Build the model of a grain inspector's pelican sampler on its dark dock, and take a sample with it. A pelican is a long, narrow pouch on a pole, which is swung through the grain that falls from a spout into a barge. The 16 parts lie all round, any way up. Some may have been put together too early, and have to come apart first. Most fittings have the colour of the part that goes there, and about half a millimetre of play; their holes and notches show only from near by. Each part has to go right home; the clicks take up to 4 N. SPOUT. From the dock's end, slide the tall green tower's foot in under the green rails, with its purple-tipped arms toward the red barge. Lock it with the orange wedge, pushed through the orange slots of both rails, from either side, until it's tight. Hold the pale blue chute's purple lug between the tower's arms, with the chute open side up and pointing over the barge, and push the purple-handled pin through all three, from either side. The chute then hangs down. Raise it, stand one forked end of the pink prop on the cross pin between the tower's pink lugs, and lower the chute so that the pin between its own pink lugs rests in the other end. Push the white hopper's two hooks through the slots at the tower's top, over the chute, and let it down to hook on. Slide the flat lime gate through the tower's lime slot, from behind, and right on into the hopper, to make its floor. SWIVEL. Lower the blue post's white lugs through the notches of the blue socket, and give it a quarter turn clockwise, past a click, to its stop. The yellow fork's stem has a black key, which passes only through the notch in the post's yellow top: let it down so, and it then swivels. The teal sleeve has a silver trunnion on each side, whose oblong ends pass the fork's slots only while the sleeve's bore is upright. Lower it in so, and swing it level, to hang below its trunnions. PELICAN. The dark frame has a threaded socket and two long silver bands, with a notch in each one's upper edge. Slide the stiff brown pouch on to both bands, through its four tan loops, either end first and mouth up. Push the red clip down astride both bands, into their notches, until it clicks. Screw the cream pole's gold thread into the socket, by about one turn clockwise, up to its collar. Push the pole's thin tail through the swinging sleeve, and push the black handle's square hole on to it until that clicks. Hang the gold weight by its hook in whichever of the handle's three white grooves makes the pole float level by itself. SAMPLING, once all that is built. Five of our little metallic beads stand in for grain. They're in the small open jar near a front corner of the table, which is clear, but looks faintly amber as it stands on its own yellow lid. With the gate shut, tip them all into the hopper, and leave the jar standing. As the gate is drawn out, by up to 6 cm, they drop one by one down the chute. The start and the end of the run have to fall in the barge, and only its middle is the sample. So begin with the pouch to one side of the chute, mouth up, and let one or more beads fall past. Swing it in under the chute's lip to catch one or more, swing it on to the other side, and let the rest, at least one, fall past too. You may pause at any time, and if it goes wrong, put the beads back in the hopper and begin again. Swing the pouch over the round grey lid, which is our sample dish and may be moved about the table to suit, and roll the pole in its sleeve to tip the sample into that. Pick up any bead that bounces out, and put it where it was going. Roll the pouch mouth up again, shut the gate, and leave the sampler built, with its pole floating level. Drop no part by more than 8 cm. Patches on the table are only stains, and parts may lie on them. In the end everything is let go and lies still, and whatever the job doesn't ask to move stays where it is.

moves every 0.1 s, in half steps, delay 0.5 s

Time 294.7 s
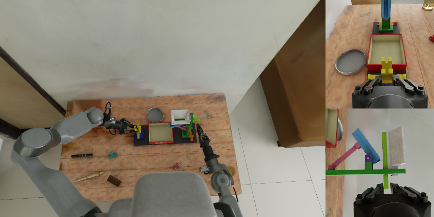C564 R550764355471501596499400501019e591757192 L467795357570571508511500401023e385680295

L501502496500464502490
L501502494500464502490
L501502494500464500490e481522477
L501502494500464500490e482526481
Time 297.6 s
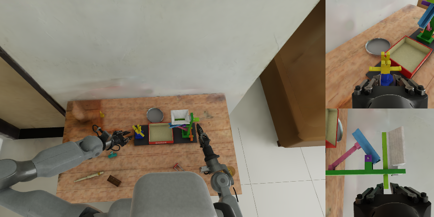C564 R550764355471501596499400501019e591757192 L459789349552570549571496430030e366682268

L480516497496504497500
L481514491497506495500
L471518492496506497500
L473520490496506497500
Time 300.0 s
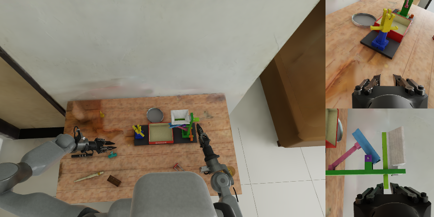C564 R550764355471501596499400501019e591757192 L433805335572566519546474415030e364688265

L483506492
L487504490498504500500
L485502488
L481504489498504502500
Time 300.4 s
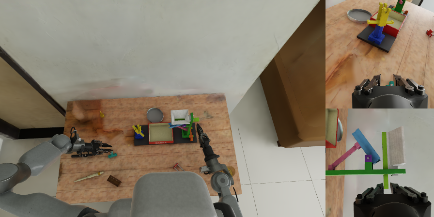C564 R550764355471501596499400501019e591757192 L429805332574566514542472413030e364688265

L484502488498504502500
L485500492500504500500
L487500494500504500500
L487502494
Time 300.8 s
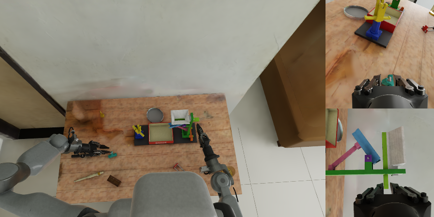C564 R550764355471501596499400501019e591757192 L425806329574566510538471412030e364689265

L489502492498504500500
L489500492
L489502494
L491502495500502500500
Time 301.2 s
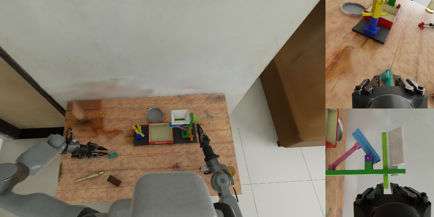C564 R550764355471501596499400501019e591757192 L422807327574567507535470411030e364689265

L491502495498504500500
L491502495
L493502495e499506496
L493500495500502500500
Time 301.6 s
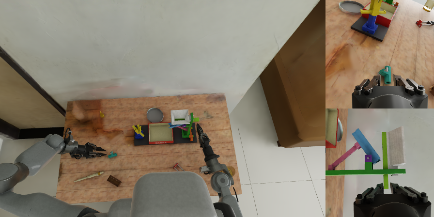C564 R550764355471501596499400501019e591757192 L420807325574567505533470411030e364689265

L493500495
L492500497500504500500
L491500495
L492500499
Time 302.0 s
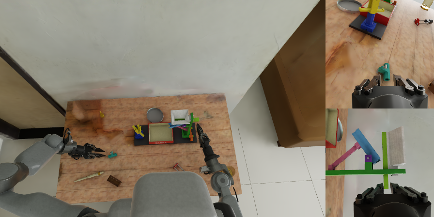C564 R550764355471501596499400501019e591757192 L418807324574567503531469410030e364689265

hold
hold
hold
hold
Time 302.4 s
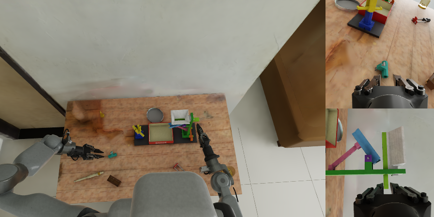C564 R550764355471501596499400501019e591757192 L417807323575567501530469410030e364689264

L504508501
L510516499
L512520500498500502500
L512518502
L512514504
L510514501
L508510501
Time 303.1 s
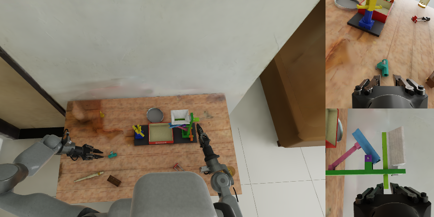C564 R550764355471501596499400501019e591757192 L417808322574567501530469410030e364690265

L508508501
L510508503
L512508504
L510508501
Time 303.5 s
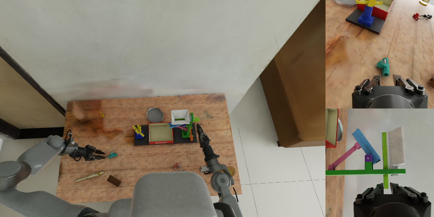C564 R550764355471501596499400501019e591757192 L419812322574567500530468410030e365691267

L508506501
L510506501
L510506501
L510506501
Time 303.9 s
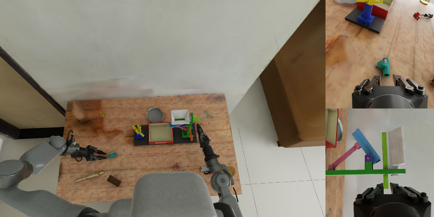C564 R550764355471501596499400501019e591757192 L420814322574568500530468410030e366692269

L508504501
L510504501
L510504501
L512506502
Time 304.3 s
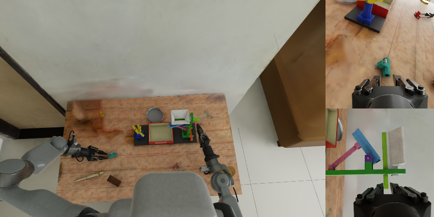C564 R550764355471501596499400501019e591757192 L421815322574568501530468410030e366692270

L512506502
L508504501
L506500501
L504498503
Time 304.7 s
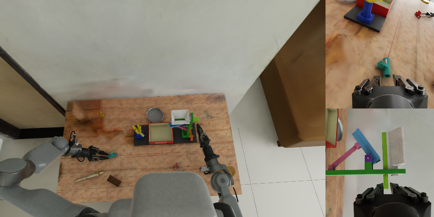C564 R550764355471501596499400501019e591757192 L422816322574568501530468410030e367693271

L504498503
L504498503
L504498503
hold
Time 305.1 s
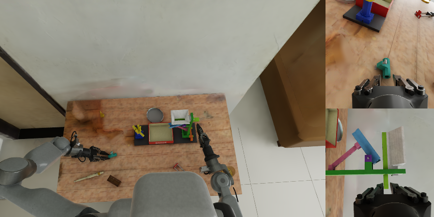C564 R550764355471501596499400501019e591757192 L423817322574568501530468410030e367693272

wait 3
L502502500500500500470
L502502500500500500470
L502502500500500500480
L500502498500500500484
L500502498500500500484
L500502498500500500484
hold
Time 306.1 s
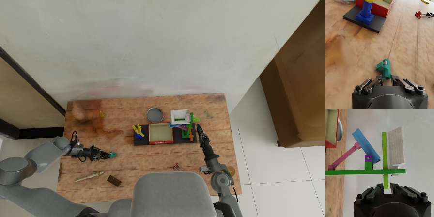C564 R550764355471501596499400501019e591757192 L424817323574567501530468410019e367693272

hold
L496468499
L492436499
L475406505
L459398505504502501490
L470410512513512510490
L491422519518522517490
L518436519522526517490
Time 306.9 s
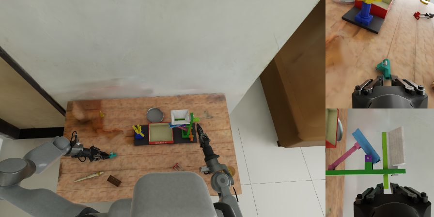C564 R550764355471501596499400501019e591757192 L424814322574568500530468410017e366692269

L524454519522526519490e497488479
L528466514520528519490
L532464518522528519490
L532468518524526519490
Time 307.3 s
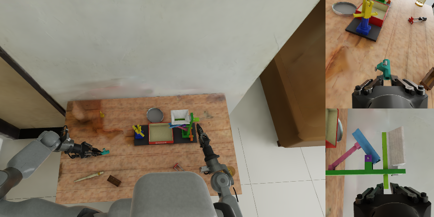C564 R550764355471501596499400501019e591757192 L417797323570571499526473407017e362685257

L536470517522528519490
L534472515521528521490
L534472517521528521490
L534472515522528519490
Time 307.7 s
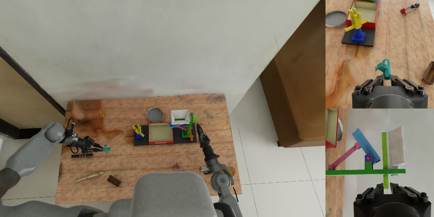C564 R550764355471501596499400501019e591757192 L420789326558581498510490401017e362682254

L534472517521528521490
L534474515521526521490
L534474515521528521490
L532474514521528521490
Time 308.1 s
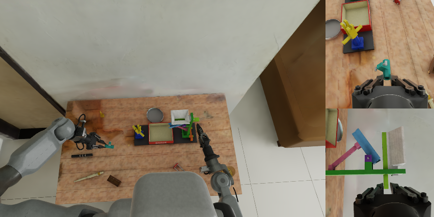C564 R550764355471501596499400501019e591757192 L426784329545589501491505401017e363677256

L532474516521528521490
L532474514519528521490
L532474514519528521490
L532474516521526521490
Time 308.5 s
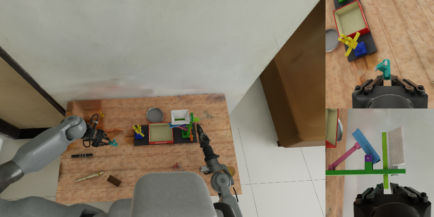C564 R550764355471501596499400501019e591757192 L432780333532595508471517406017e365672260

L532476514521526521490
L532476514521528521490e525474526
L532474514521528521490e527474526
L533476513519528521490
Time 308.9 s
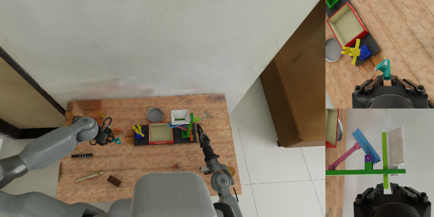C564 R550764355471501596499400501019e591757192 L437775336519597516450524417017e369665265

L533478513519528521490
L532474516521526521490
L532474514521526521490
L532476514521528521490
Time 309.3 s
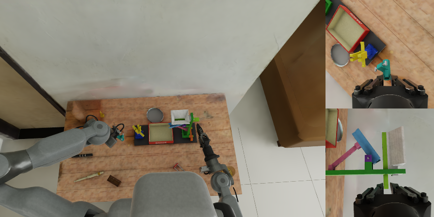C564 R550764355471501596499400501019e591757192 L443770340508595529432527432017e375658271

L530478514521528521490
L526480514518524519490
L522484513516522518490
L516488512514516514490
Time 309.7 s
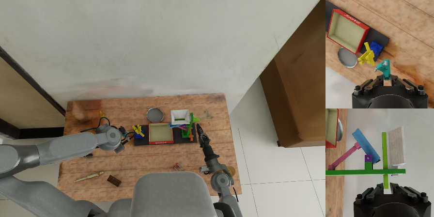C564 R550764355471501596499400501019e591757192 L449766343501591542417524450017e383652278

L517492510512516514490
L518492515514518516490
L516494514514516516490e529498524
L512504514510514514490e523508525
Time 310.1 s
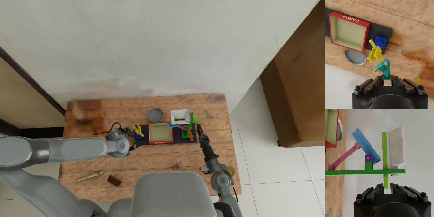C564 R550764355471501596499400501019e591757192 L455762347498584554406517470017e392646283

L516510516511514512490
L515510522513514512490
L509510519509512511490
L502516516503506506490e499526520
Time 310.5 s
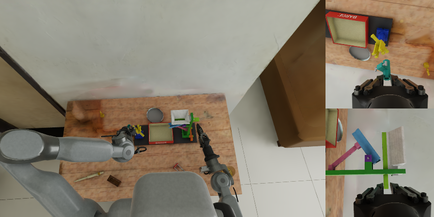C564 R550764355471501596499400501019e591757192 L459760350496577563402509483017e400642288

L498520516e485538520
L498526516
L500522518
L500520516
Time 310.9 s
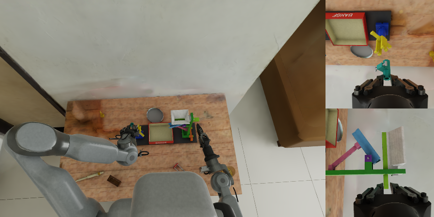C564 R550764355471501596499400501019e591757192 L463761353497572570400502494017e406644294

L498520514502500500490e486538514
L498518514e478542513
L496518512
L500512512
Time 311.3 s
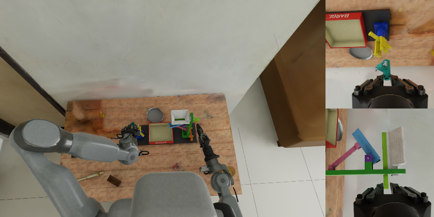C564 R550764355471501596499400501019e591757192 L463766356497571570400500496017e405649297

L499508510
L499508508e483532506
L499510506e477538505
L499512504
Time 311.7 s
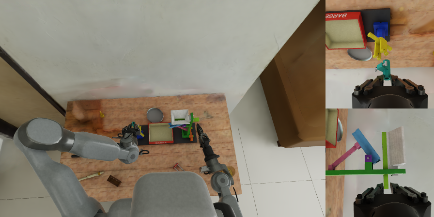C564 R550764355471501596499400501019e591757192 L463770358497571570400500496017e404655300

L499508504
L497506506
L497508504e484530502
L497508504e480536501
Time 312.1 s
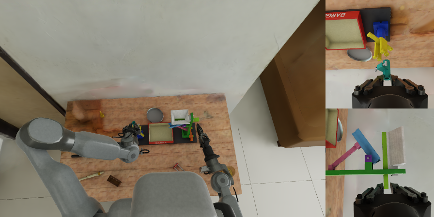C564 R550764355471501596499400501019e591757192 L463772360497571571400500496017e403658301

L498512500
L500516498
L499520496
L499522494e487532504
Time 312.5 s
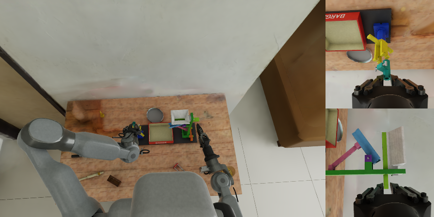C564 R550764355471501596499400501019e591757192 L463774360497571571400500496017e401662302

L497508504e482532500
L497508504
L499502504
L497498504
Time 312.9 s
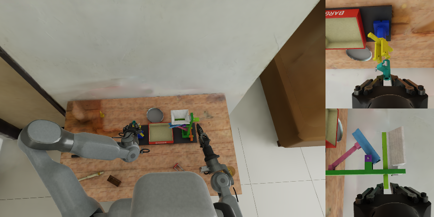C564 R550764355471501596499400501019e591757192 L463776361497570571400501496017e398667302

L497498504
L497498504
L497496504
L497496504
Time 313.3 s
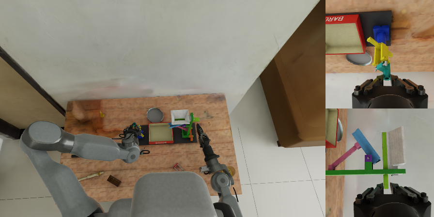C564 R550764355471501596499400501019e591757192 L463778360497571570400500496017e397671303

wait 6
L502504500500508500490
L504508503500514500490
L498508500500510500490
L498506498
L500508498e490516497
L500508498e490520499
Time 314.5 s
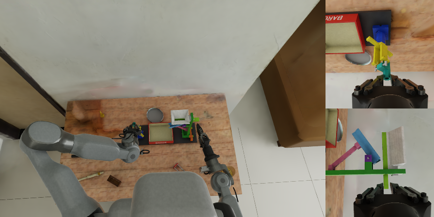C564 R550764355471501596499400501019e591757192 L463778361498571571400500497017e396671302

L501510496
L499510494
L499510494
L499510494
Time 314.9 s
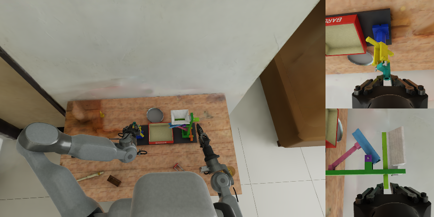C564 R550764355471501596499400501019e591757192 L463779362502570571400500503017e394671301

L499510494
L499510492
L499510492
L499508492
